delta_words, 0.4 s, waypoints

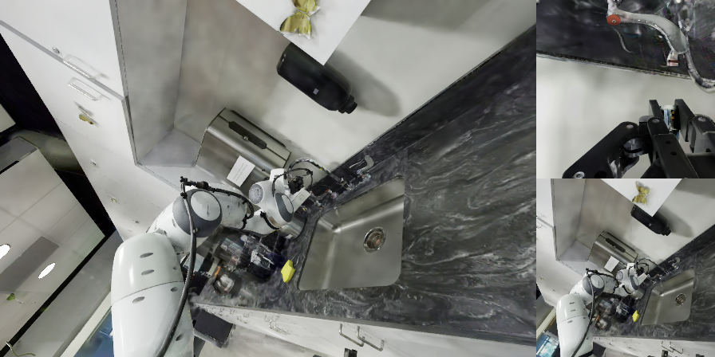R -165 286 1021, 17 56 81, -98 -2 22, 19. Camera 484, -20 13 97, 55 84 0

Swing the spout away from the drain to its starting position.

R up 1 away 3 ccw 1 tipright 1 close 19
